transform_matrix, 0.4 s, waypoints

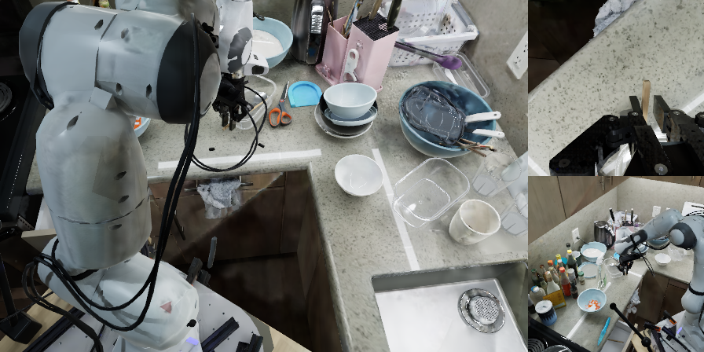R 510 151 88, -22 0 -98, 4 100 -1, 21. Camera -38 -272 880, 47 27 -84, 49 -87 0
matrix: -0.976 0.036 -0.216 0.510 0.037 0.999 0.000 0.151 0.216 -0.008 -0.976 0.088; gripper: 0.021

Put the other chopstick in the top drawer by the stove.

matrix: -0.980 0.036 -0.196 0.510 0.036 0.999 0.004 0.152 0.196 -0.003 -0.981 0.083; gripper: 0.000
